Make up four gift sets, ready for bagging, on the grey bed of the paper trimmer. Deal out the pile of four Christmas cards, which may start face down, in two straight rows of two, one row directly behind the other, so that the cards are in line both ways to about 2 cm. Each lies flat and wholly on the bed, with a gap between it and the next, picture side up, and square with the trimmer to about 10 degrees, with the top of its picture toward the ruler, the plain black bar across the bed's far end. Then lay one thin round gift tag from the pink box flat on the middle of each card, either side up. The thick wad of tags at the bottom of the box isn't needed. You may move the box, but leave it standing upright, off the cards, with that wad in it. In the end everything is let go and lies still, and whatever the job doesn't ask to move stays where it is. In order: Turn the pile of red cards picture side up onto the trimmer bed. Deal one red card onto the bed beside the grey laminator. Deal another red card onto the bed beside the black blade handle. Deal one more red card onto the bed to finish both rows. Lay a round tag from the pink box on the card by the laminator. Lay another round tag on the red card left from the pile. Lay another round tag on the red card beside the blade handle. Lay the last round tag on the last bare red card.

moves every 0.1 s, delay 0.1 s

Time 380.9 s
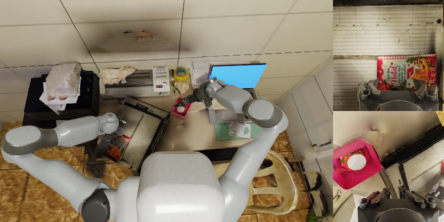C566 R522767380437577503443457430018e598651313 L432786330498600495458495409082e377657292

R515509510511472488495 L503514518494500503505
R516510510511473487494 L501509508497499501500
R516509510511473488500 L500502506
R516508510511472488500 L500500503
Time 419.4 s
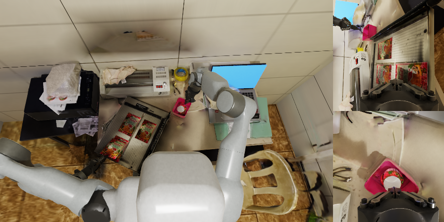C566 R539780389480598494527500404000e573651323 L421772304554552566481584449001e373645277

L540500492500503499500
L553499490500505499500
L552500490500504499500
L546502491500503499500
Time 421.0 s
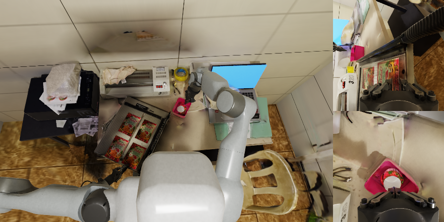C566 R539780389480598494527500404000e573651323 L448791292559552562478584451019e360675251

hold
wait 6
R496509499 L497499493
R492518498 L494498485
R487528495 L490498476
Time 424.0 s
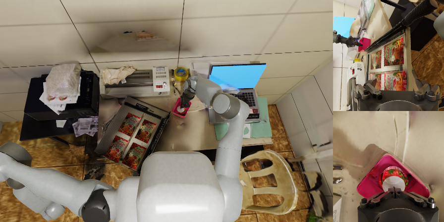C566 R533796388480598494527500404000e573664326 L417774285560551562478584451088e369654276

R499505500e505509500
R499505500e506510500
R500500500
R500500500
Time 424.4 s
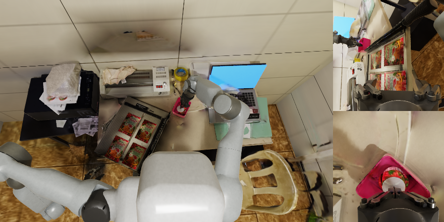C566 R533797389480598495527500404000e574666326 L417774285560551562478584451088e369654276

hold
hold
hold
R499502499
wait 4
R500498499
R500495499
R501491500500499500518
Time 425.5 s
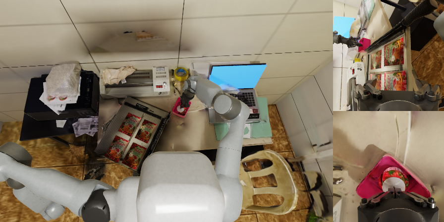C566 R533797388480598494527500404000e574666326 L417774285560551562478584451088e369654276

R503488502500500500518
R503490504500500500540
R502495503500500500540
R500497503500500500540
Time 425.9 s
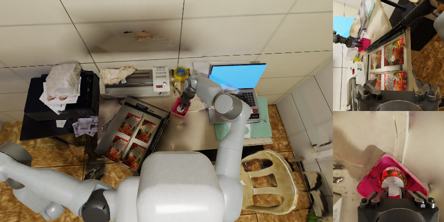C566 R533794388480598494527499404034e574664326 L417774285560551562478584451088e369654276

R500498501500500500523
R499498501500500500510
hold
Re504501499
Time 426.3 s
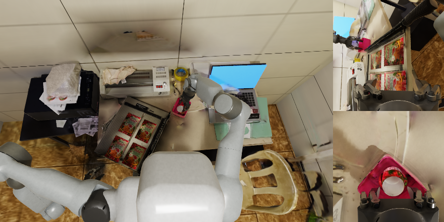C566 R533794388481598493527499404065e574664326 L417774285560551562478584451088e369654276

Re504501499
hold
R502505499
R502507499
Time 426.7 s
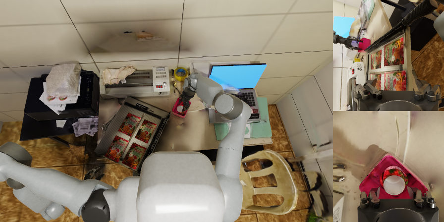C566 R533793389480598494527499404065e575665326 L417774285560551562478584451088e369654276

R501509499
R500508500
R500505500
hold
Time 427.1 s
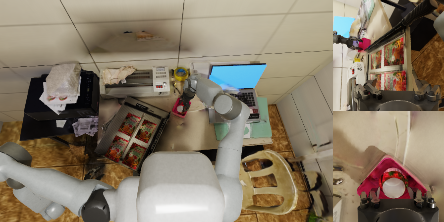C566 R533796389480598493527499404065e574667326 L417774285560551562478584451088e369654276

hold
hold
hold
hold
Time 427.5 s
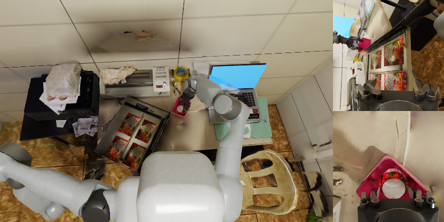C566 R534796389481598493527499404065e574667327 L417774285560551562478584451088e369654276

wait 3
R500500500
R500500500500500500495
R500500500500500500495
R500500500500500500494
R500500499500500500494
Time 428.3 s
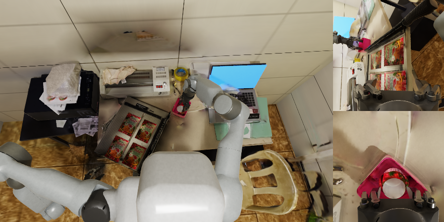C566 R533796389481598493527499404061e574667327 L417774285560551562478584451088e369654276

R500500499500500500494
R500500500500500500494
R500499501501500500494
R500499501501500500494
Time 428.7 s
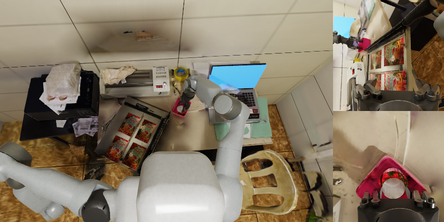C566 R533797389481598494527499404053e574667326 L417774285560551562478584451088e369654276

R500499500500500500494
R500500500500500500495
R500500500500500500495
R501494500500500500507
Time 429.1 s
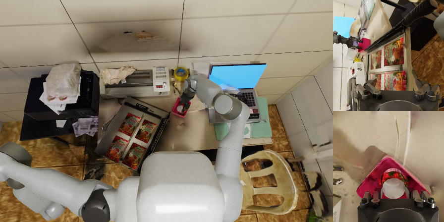C566 R533796389481598494527499404052e575666326 L417774285560551562478584451088e369654276

R502488500
R505478502
R506471503
R507467504
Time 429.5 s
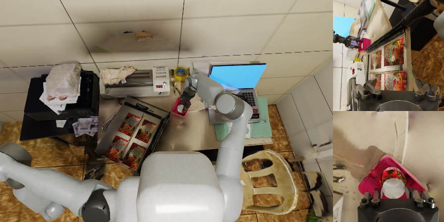C566 R534791388481598493528499404052e576663325 L417774285560551562478584451088e369654276

R507467504
R504480503
R502493502
hold
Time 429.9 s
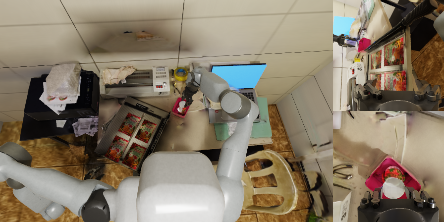C566 R536781390481598494528500404052e578657324 L417774285560551562478584451088e369654276

hold
R489500495500502503500
R477500491500504505500
R459499484499507509500
R446499480499509512500
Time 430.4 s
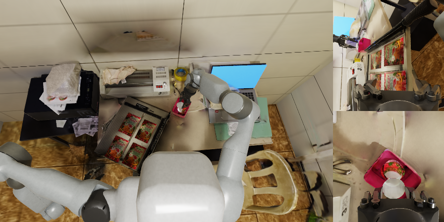C566 R530781388475597495523501403052e579656323 L417774285560551562478584451088e369654276

R440499476499509513500
R438499475499510513500
R437500473499510513500e501502500
R437501472499509513500e498505502
